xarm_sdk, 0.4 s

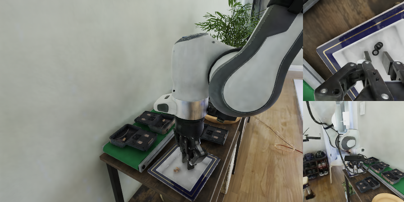R 524 117 17, 0 1 -100, -82 57 0, 26. Camera 380 463 390, 55 -73 -42, -82 -57 -7
arm.set_servo_cartesian([524.3, 116.9, 16.7, 179.9, 0.3, -125.0])
arm.set_gripper_position(252)

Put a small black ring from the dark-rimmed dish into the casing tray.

arm.set_servo_cartesian([523.4, 117.1, 15.8, 179.8, -0.2, -124.5])
arm.set_gripper_position(2)
